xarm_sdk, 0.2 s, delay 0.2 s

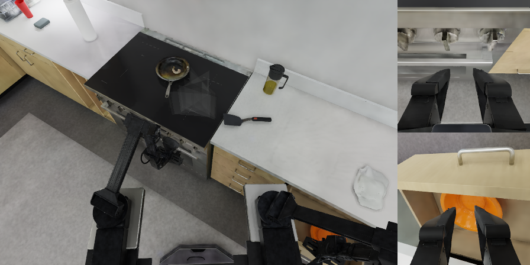R -139 -550 182, -7 -39 -92, 59 73 -35, 24. L 356 101 148, 62 -37 -69, -51 -86 0, 31. Camera -134 -35 1269, 47 1 -88, 0 -100 -2
right.set_servo_cartesian([-138.8, -550.1, 182.1, -159.1, 10.1, 145.1])
right.set_gripper_position(266)
left.set_servo_cartesian([356.2, 100.7, 147.9, -180.0, -46.3, -30.6])
left.set_gripper_position(338)

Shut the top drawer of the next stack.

right.set_servo_cartesian([-188.3, -538.7, 184.5, -162.4, 13.4, 150.4])
right.set_gripper_position(260)
left.set_servo_cartesian([356.3, 100.7, 148.0, -180.0, -46.4, -30.6])
